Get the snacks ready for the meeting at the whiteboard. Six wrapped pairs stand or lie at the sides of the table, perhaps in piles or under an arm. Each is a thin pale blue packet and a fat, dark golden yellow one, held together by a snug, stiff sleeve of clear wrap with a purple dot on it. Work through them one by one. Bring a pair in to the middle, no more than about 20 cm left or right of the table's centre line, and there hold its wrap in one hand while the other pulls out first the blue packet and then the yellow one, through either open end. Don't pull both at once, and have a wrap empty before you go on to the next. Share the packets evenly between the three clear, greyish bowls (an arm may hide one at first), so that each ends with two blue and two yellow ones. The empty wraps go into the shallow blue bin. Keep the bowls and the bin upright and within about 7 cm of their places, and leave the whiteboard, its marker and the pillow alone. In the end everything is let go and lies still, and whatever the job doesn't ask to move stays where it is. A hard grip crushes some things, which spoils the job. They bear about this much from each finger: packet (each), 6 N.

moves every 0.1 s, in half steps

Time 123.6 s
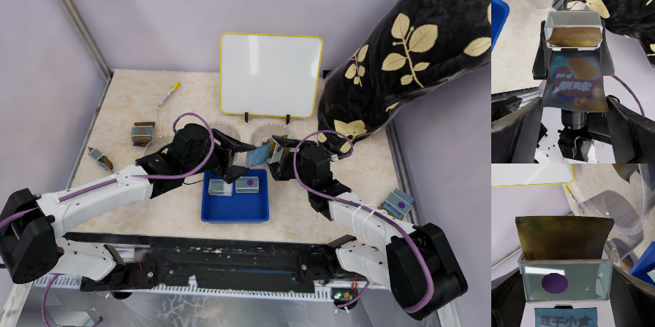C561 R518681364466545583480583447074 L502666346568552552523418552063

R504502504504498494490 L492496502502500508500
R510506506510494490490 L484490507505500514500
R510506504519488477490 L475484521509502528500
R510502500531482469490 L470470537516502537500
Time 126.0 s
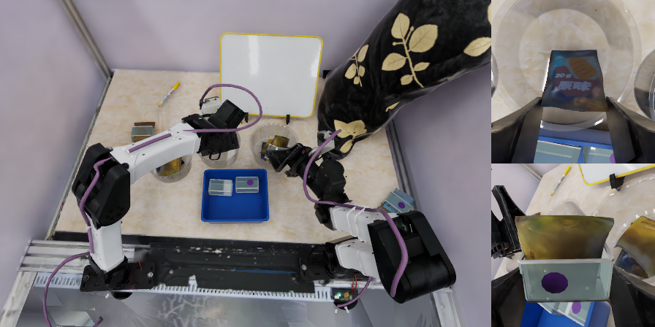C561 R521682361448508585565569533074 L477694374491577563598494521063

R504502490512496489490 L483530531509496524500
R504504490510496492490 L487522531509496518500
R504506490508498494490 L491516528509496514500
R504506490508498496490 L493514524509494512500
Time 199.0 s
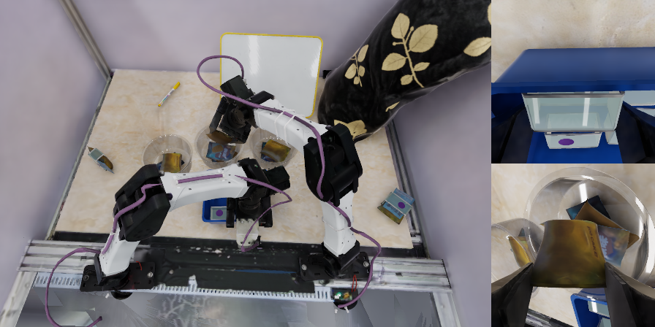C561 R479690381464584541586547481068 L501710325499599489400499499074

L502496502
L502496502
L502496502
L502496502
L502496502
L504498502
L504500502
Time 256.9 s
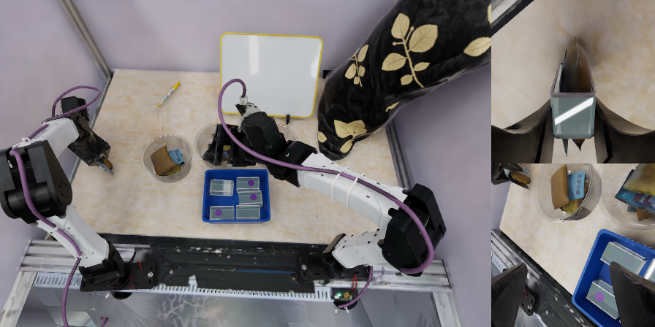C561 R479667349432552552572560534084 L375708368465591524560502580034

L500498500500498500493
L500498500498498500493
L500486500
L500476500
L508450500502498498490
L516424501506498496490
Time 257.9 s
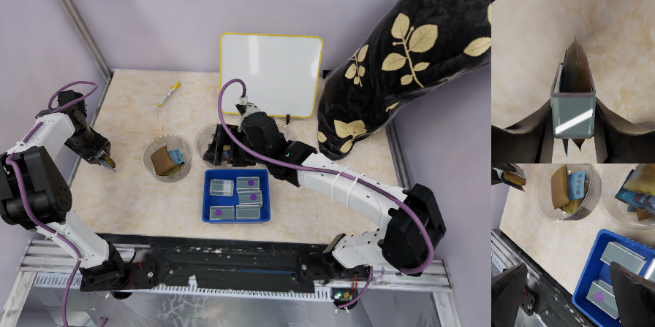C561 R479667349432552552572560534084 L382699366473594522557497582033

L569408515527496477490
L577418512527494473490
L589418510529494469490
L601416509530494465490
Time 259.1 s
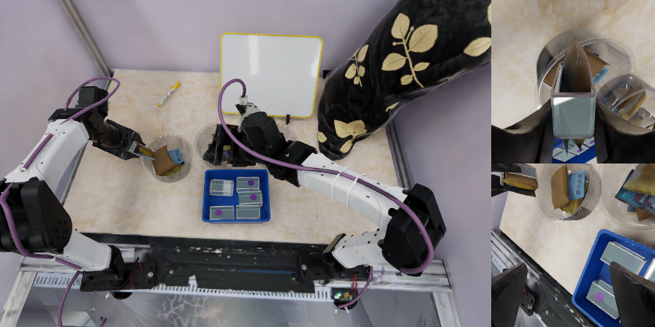C561 R479667349432552552572560534084 L417686364503593536542466584034

L589452522527494469490
L603456519526494465490
L591454518525498469490
L591450520526498467490
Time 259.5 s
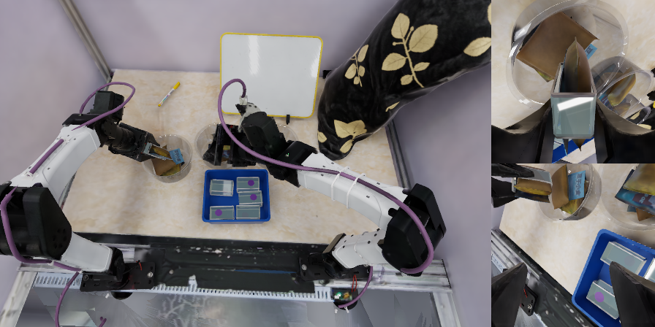C561 R479667349432552552572560534084 L429687364511592538536460584034

L591450524526496467490
L605452519526494465490
L591450518525498469490
L593446518524498467490
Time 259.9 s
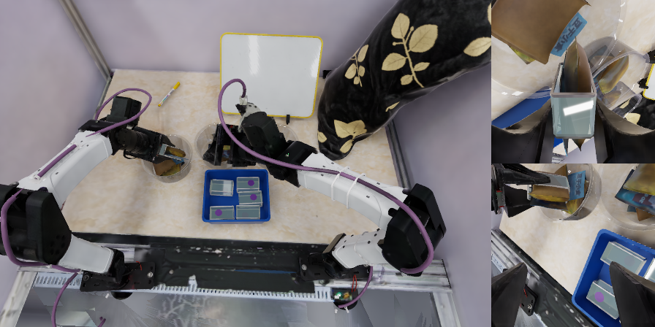C561 R479667349432552552572560534084 L439688364517590541531456584034

L591444518526496465490
L579446516525496469490
R492506506 L581444512525498469490
R485510513 L573438513523498471490
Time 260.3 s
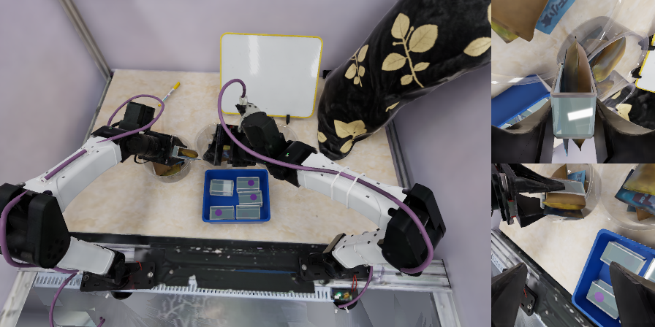C561 R479668349433553552573560534084 L450689363524587543524452584034

R485510513 L557438515523498475490
R479504517 L549436514523500477490
R475494521506502506500 L539438512523502481490
R475486521506502508500 L531440513521502483490
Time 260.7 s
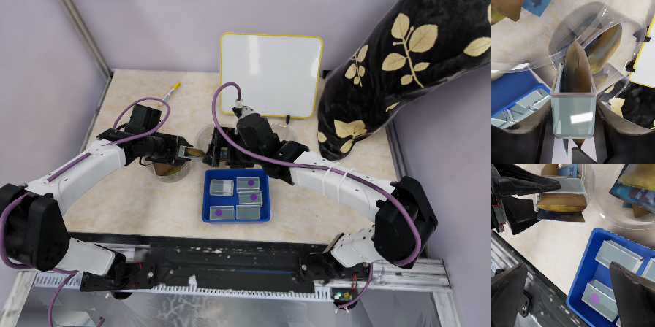C561 R478673350434556550575558532084 L455688362527585545520450584033

R475484525506502508500 L527442513521504485490
R475478525508502510500 L523444515519504485490
R473474527508502510500 L519444515521504487490
R473470525511502512500 L519444515521504487490
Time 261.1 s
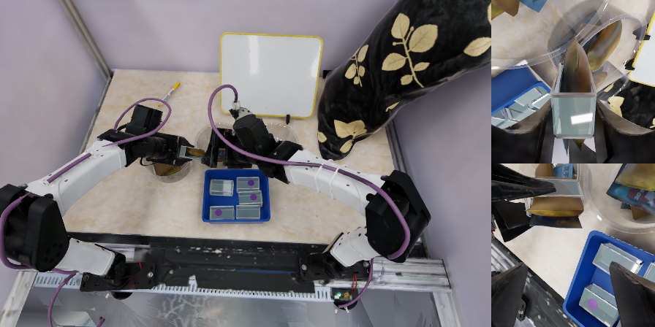C561 R477677351435558550575558532084 L455687362528585545520449584033

R471466527511502512500 L519444515519504487490
R471462527511502512500 L519448513519504487490
R469464527511502512500 L516464509514504489490
R473462525511502512500 L514480507508502494490
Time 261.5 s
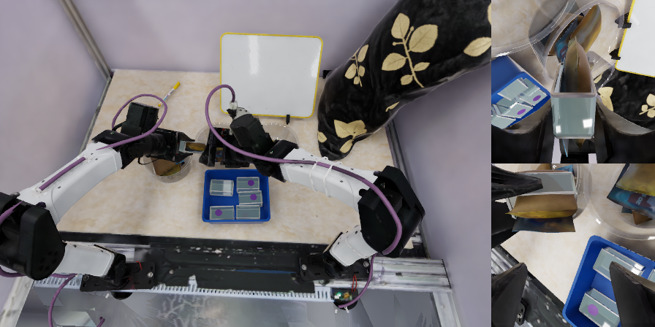C561 R475678352435558550575558532084 L457681364532579552518441579033

R477460521511502512500 L508494504
R481458519511502512500
R481456517511502512500
R481456517510502510500 L498504502
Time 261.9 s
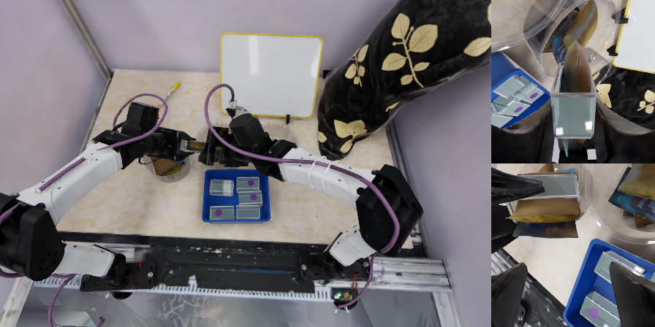C561 R474677354434556551575558532084 L458680364533579552517440578033

R483462515508502510500 L498504502
R488476509504502506500 L498504502
R494494500 L498504500
R498504496
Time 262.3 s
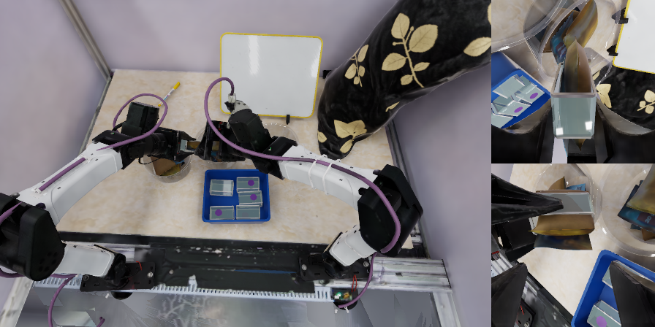C561 R472673356433552553573560534084 L458680364533579552517440578033

R500504496
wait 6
R502504498
R502504498
hold
hold
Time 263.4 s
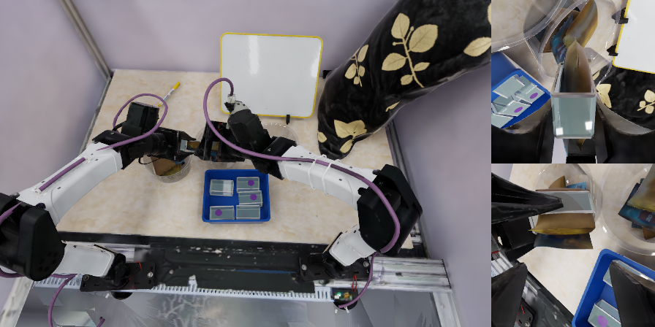C561 R472673355433552553573560533084 L458680364533579552517440578033

hold
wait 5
R496500502
R490500504
R484502507502500502500
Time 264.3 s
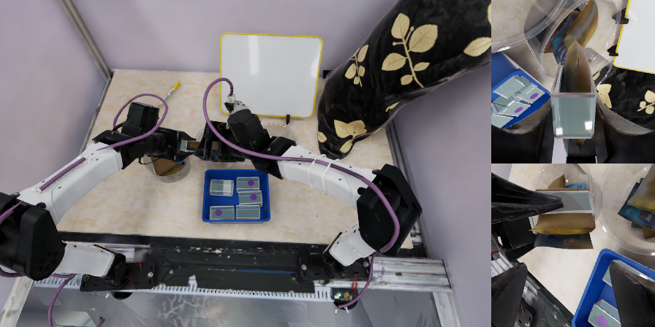C561 R472673355433553553573560533084 L458680364533579552517441579033

R480506511
R477510513
R475506519
R477498519504502508500
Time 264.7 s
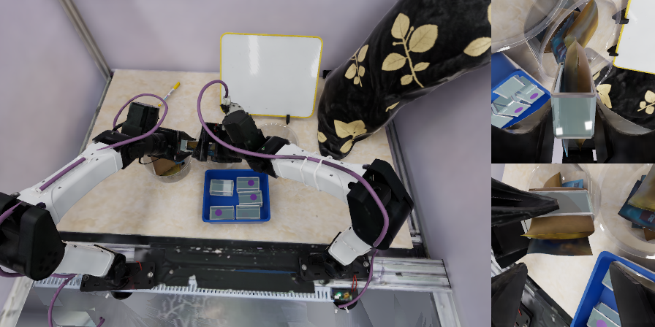C561 R469677356434555552574559532084 L458680364533579552517441579033

R479492519506502508500
R479490517506502508500
R479494519506502508500
R481494515504500506500
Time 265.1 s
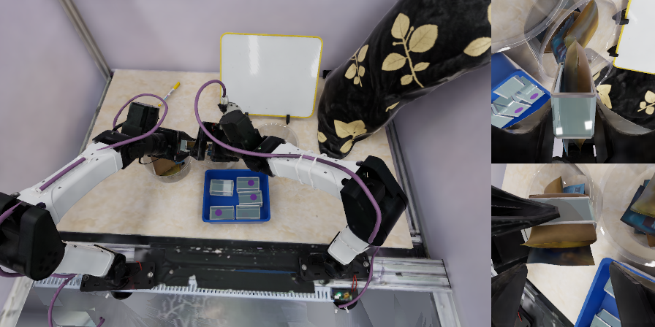C561 R468677357434554552574559532084 L458681364533579552517441579033

R481494515504500506500
R481492517504500506500
R483490515504500506500
R486490511504500506500
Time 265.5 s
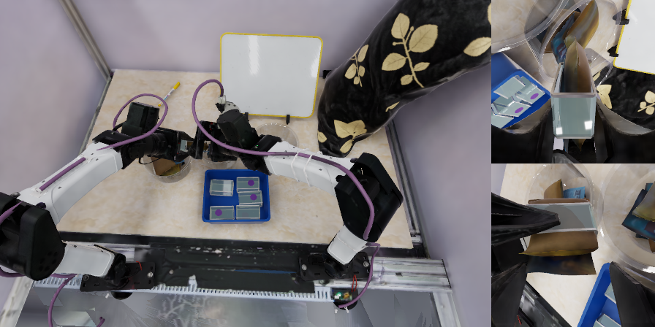C561 R466678359434554552574559532084 L458681364533579552517441579033

R490490508504500506500
R492488506504500506500
R492488506504500506500
R492488506504500506500
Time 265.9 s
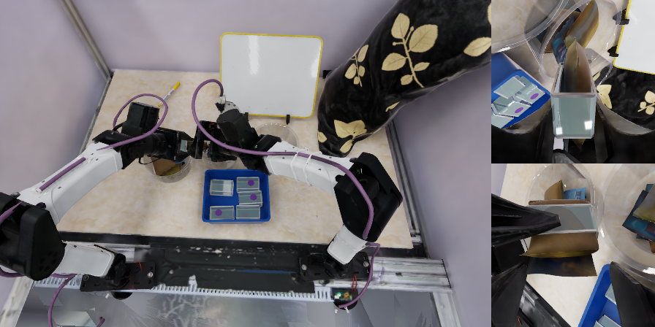C561 R466678359434554552574559532084 L458681364533579552517441579033

R492490506504500506500
R494492504
R496496502
hold
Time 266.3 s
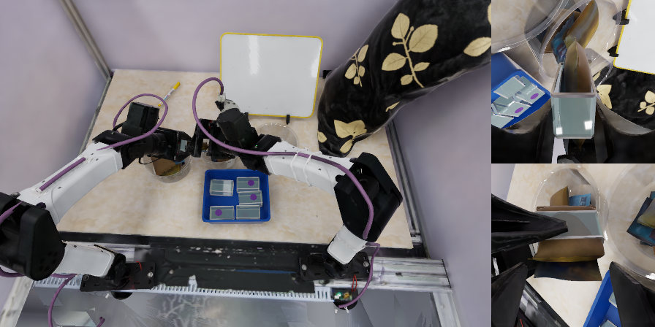C561 R465677360433551554572560533084 L458681364533579552517441579033

hold
R502504498
R502504498
R502504498
R502504498
hold
R502504498
R502504498
R502504498
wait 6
R500504498500500498476
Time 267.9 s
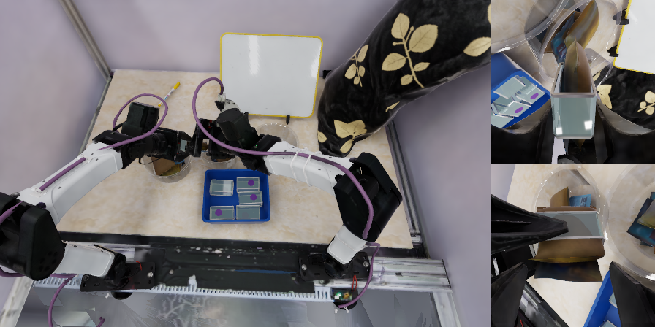C561 R465677360433551554572561533084 L458681364533579552517441579033

R498504496500500498476
R498504496500500498483
R498504496
R500504496
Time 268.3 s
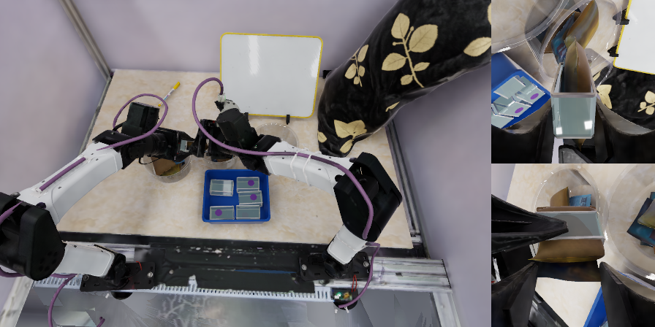C561 R465677360433551554572560533063 L458681364533579552517441579033

R500504496
R500504496
R500502494
R504500492
R508498492
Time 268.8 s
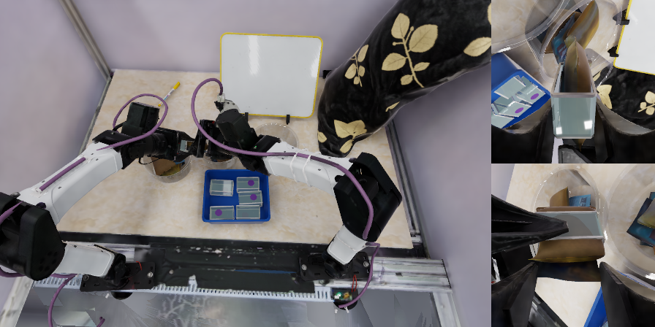C561 R465677360433551554573560533063 L458681364533579552518441579033

R514496489
R517492485
R521488483
R527484481 L502498504
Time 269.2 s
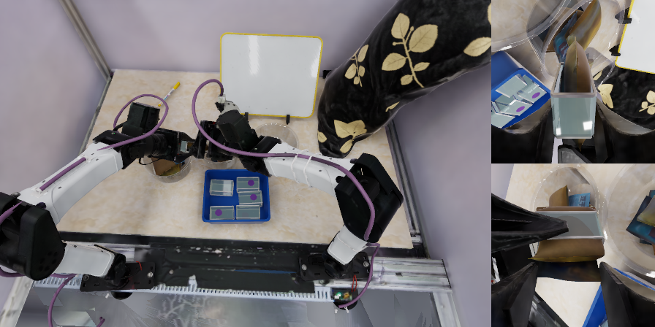C561 R465677359433551554573560533063 L458681363534579551518442579033

R529480479 L500498504
R529478479 L498498506
R529476477 L496498506
R529476477 L494498508
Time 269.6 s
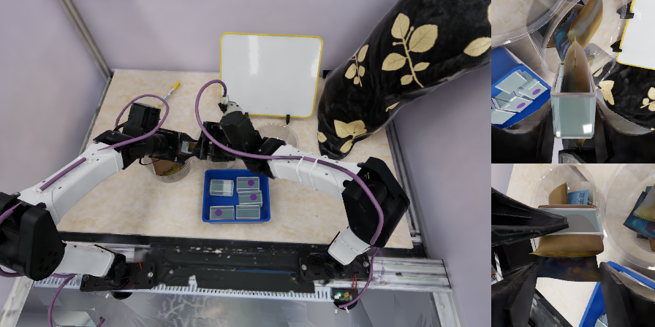C561 R467675358434551555573560533063 L459681363535579550518442579033

R531476477 L492498508
R531476477 L492498508
R533474474 L492498508
R537472472 L494498508
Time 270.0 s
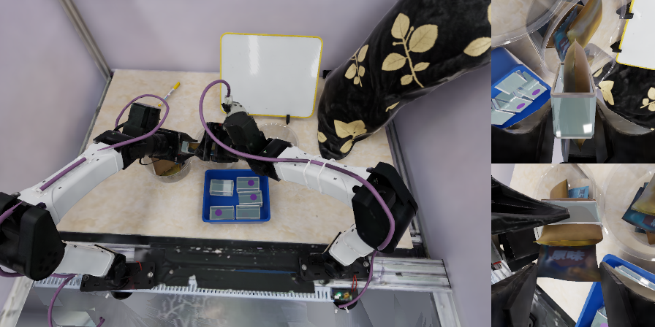C561 R470674356433551555573560533063 L459681363535579550518442579033

R537474472 L494498506
R535476474 L496498504
R531480479
R523486485 L508498496498504496490
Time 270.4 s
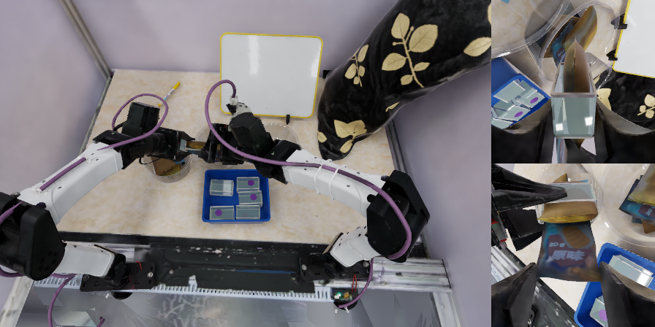C561 R473671353434551554573560533063 L457681365530579553517440578033

R521486487 L510498494498506494490
R521484487 L510498494498506494490
R521478487 L510496494498506494490
R523478487 L508496494498504496490
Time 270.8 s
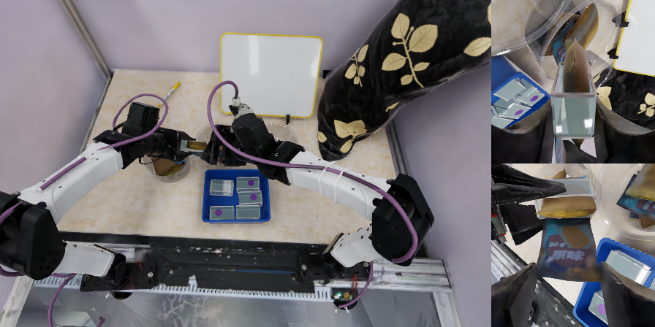C561 R475670351434552554574559533063 L457681365532579552517441579033

R518480491 L506498496
R516484493 L504498498
R512488495
R512488495
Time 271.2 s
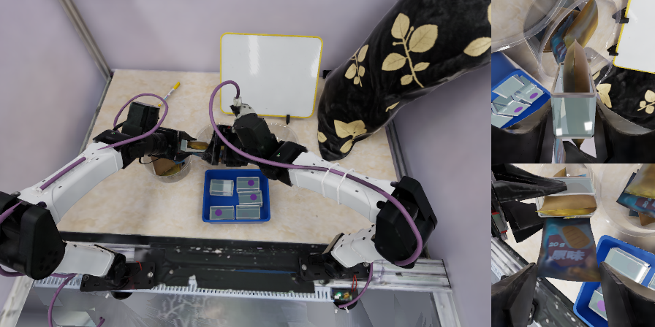C561 R476670350434552554574559533063 L458680364534579552517441579033

R512488497
R510488498
R510488498
R506490500
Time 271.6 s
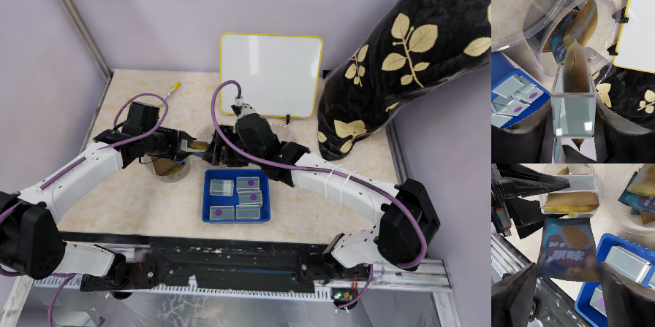C561 R476668349433551554573560533063 L458680364534579552517441579033

R504496500
hold
R502504502
R502502504
R500502504
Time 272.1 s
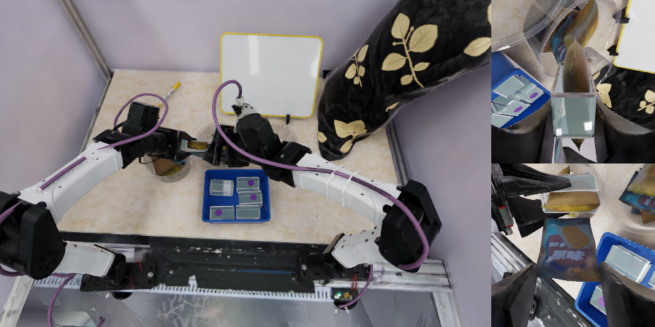C561 R477668349433551553573560534063 L458680364534579552518441579033

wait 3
R516500501502502498500 L494504504506506504490
R532500500504502494500 L490508508510512506490
R559510509509502488500 L488512511516522509490
R577514516515502481500 L487514513525530513490
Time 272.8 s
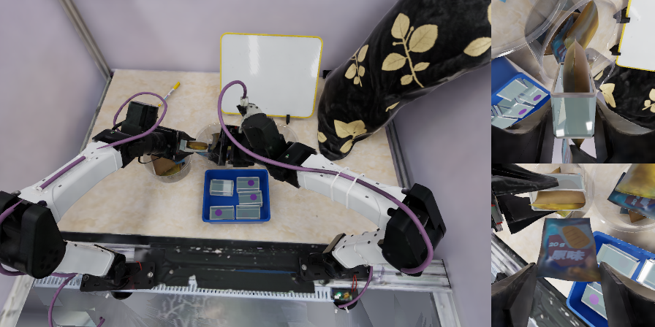C561 R482669350435552555575557534063 L457681365534578552523439576033

R569516517515502481500 L490514510523528511490
R567522523515500477500 L494516504525532513490
R567526527517500473500 L496520500527536513490
R559526527515500475500 L496520500523532513490
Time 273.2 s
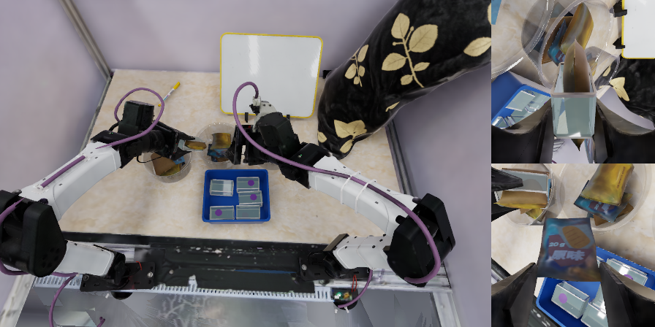C561 R493672354442554560581546536063 L456681367537574556536433566033

R564528533515502475500 L494518500525534513490
R564526539517500473500 L496514502529534515490
R558522537517502477500 L496514500527532513490
R560522543519502475500 L496516498527532513490
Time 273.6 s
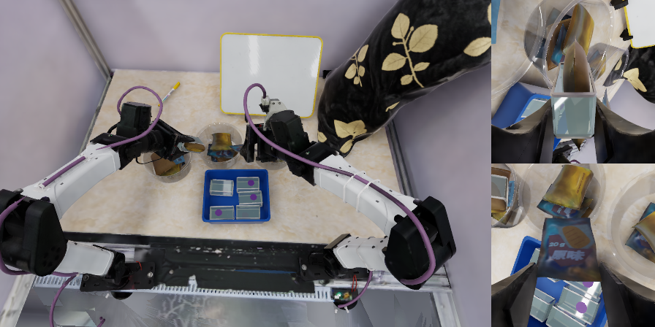C561 R503677360449557564586534537063 L455683367540571558548430553033

R558524547521502475500 L496512500529534513490
R550516546519502479500 L496510500527530511490
R555518553521502477500 L494510500529534513490
R555524557523502473500 L496510500531536515490
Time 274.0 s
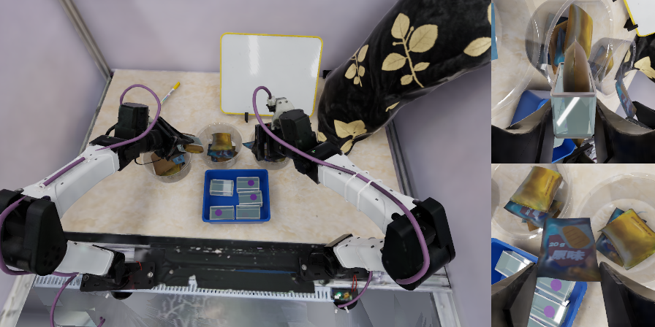C561 R512680365456558569589522539063 L454683368543567560558428538033

R547524552519502475500 L496510498529532513490
R548540550517502475500 L498510498529532513490
R542542546517500477500 L498510498529532511490
R540542546517502479500 L498508498529530511490
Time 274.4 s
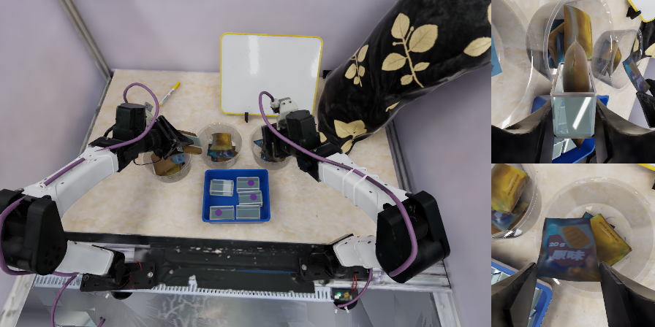C561 R519686370463559572591509540063 L454684368547563561567429522033

R530542539513502483500 L498506498528530509490
R518532533513502487500 L498506498526528509490
R509526530512502491500 L500504496524526509490
R507522526510502496500 L500504496522524507490
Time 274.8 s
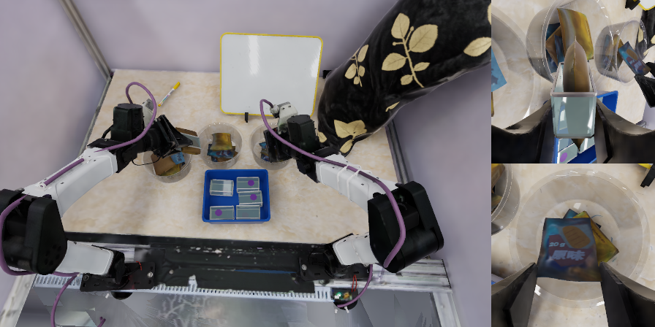C561 R522692373466559573591502541063 L453683369551560562571430509033

R507516524510502498500 L500506496518520505490
R507516520508502498500 L500508494516520503490
R503514518506502500500 L498508496516518503490
R499516516 L500508494518520505490
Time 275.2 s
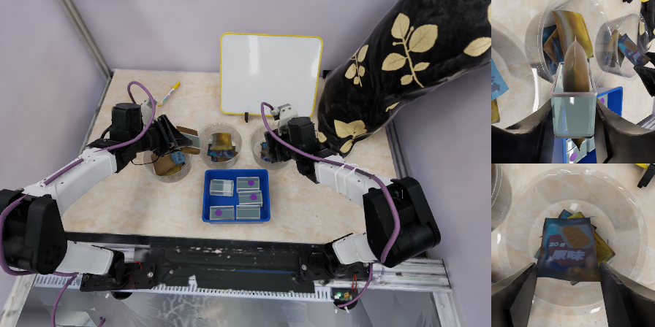C561 R524695374467559574591500541063 L453683369554557562573432498033

R499518514 L500508494518520505490
R501514512 L500510494514516503490
R501508512 L500508494514516503490
R499502512 L500508496514516503490
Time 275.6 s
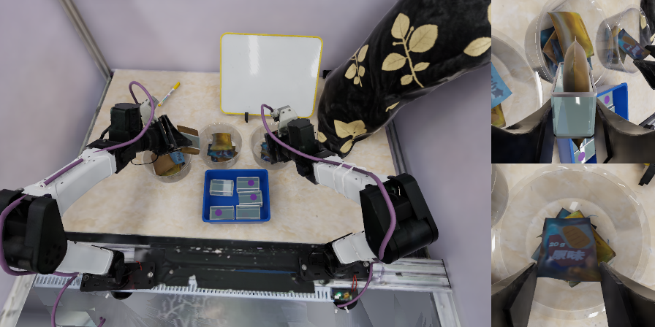C561 R524697374467558574591500540063 L453683369556555562575434490033

R499502512 L500508494512514501490
R498502510 L500510494510512500490
R498504510 L500510494506508500490
R500504506 L500510494506506500490
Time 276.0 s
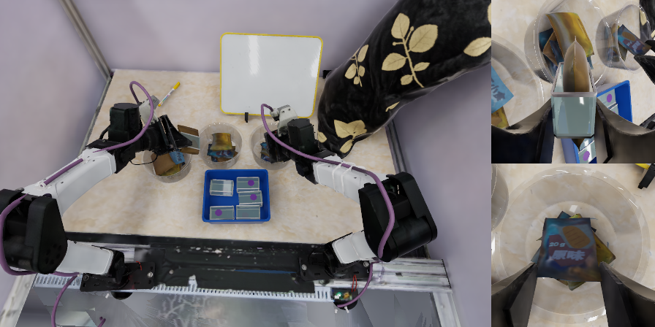C561 R523697375467558575591500540063 L453682369558554561575435486033

R500502504 L500510494504506498490
L500510494504506498490
L500508494504506498490
L500504498
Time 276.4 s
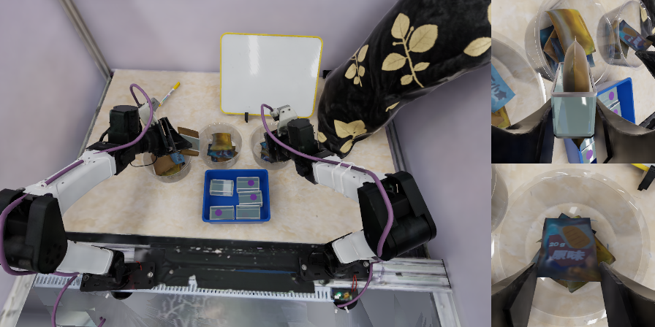C561 R523697376467557575592500540063 L453684368559553561574435484033

hold
hold
hold
hold
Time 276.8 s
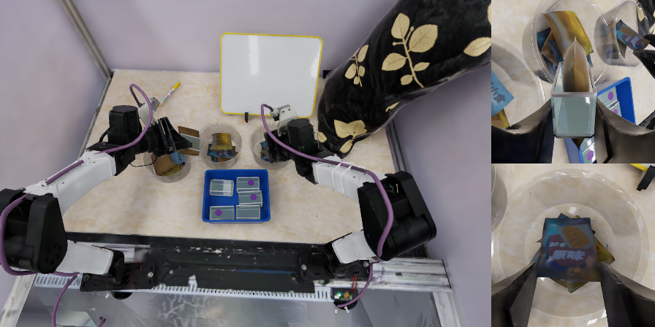C561 R524697376467557576592499540063 L453683369560551561574435482033

hold
hold
hold
R500500500500500498524 L500500498502504504490
R500500498500500498524 L500498498508510506490
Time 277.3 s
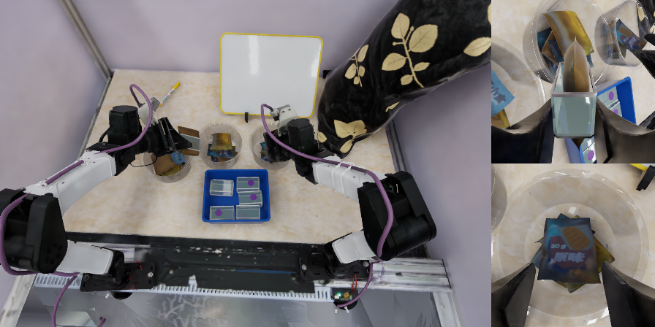C561 R524697376468557576592499540077 L453684369560551561574436481033

R502494496500500498519 L500496498519520511490
R502486492 L500492498527530515490
R505472486 L502490498533536516490
R509456478 L502486500539540516490
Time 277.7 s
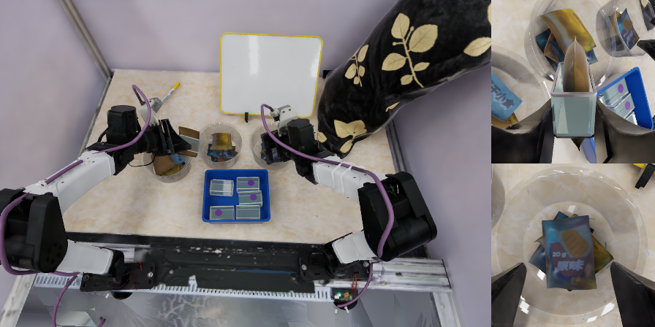C561 R524697375468558575592499539086 L453684368565549558575443466033

R507444474 L504484500541542516490
R505440476500500502500 L506480502545544516490
R489442473496500506500 L508480500545544516490
R477442469494498510500 L508478500545544516490
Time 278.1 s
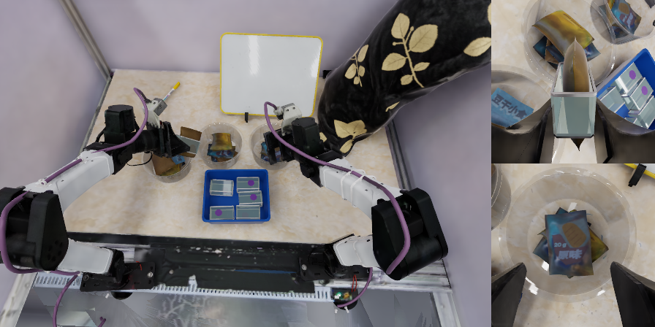C561 R525691372468557576592500539086 L453683368572544554570457443033

R458442468491498516500 L508478500547544516490
R444444467489496521500 L508476502547544514490
R438452469487496523500 L510474502547544514490
R434458467485496525500 L512474501547544512490
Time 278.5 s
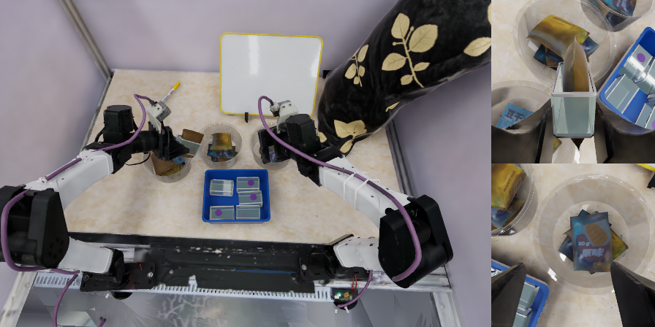C561 R519686369464558573592507540086 L453683367578541548561472426033

R434460467485498525500 L512470501549546512490
R432458469485498527500 L512470501549546512490
R430456469485496527500 L512474499547544512490
R433458471485496527500 L514478493545544512490
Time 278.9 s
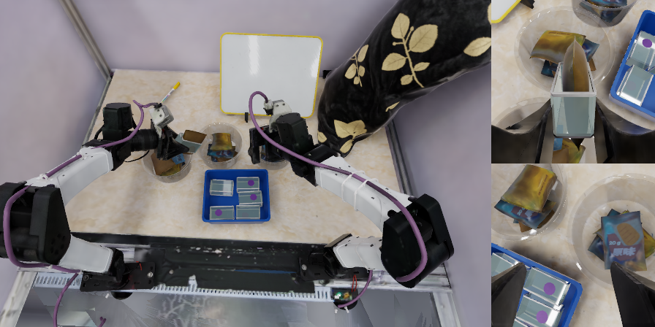C561 R510681364457557569590520539086 L454681368585535540544497410033

R430460469483496527500 L514482489543544512490
R430464467483494527500 L514484489543544512490
R428466467481494525500 L514486489543544510490
R430464467481494525500 L516488489543544510490
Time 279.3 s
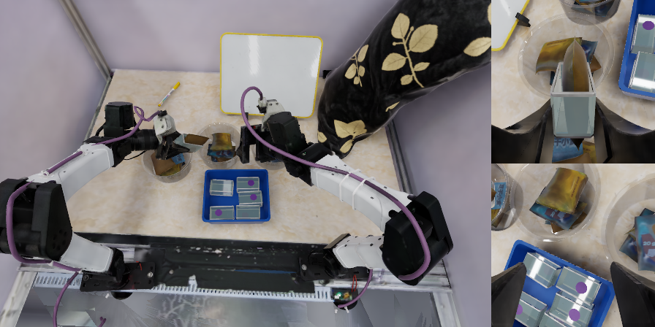C561 R501678361450556565586532539086 L455680368589534531526519405033

R428462467481494525500 L515490487543544510490
R428460465481494525500 L517488485543542510490
R428462463481494525500 L519488483542542508490
R428462465481494525500 L521488479540544508490
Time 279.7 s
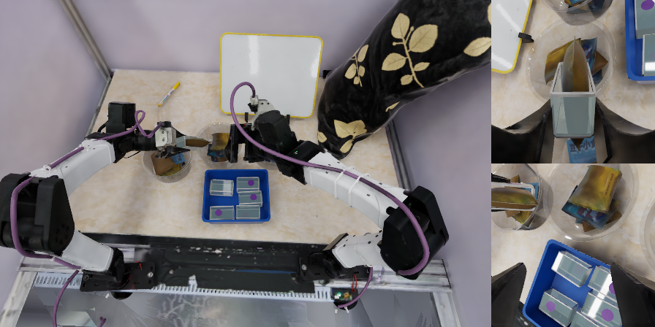C561 R491674357443555561582544537086 L456681368591534523507541409033

R428464467481494525500 L521488479536542506490
R426464469483496525500 L523488477532538504490
R429470479485496523500 L523488473524534501490
R431472487489496521500 L523488473518530499490
